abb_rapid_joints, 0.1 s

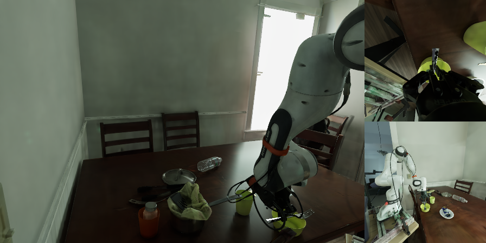R joints 53 22 -65 -161 28 163 93, 290 -185 61, -16 -20 -97, 76 -65 0, 12. Camera 195 587 575, 59 -77 -23, -79 -62 4
MoveAbsJ [52.8,22.1,-65.2,-161.5,27.7,163.2,92.8], vmax, fine, tool0;
g_MoveTo 11.7;

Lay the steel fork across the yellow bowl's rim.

MoveAbsJ [49.8,22.3,-62.5,-160.6,27.9,163.6,91.9], vmax, fine, tool0;
g_MoveTo 3.6;
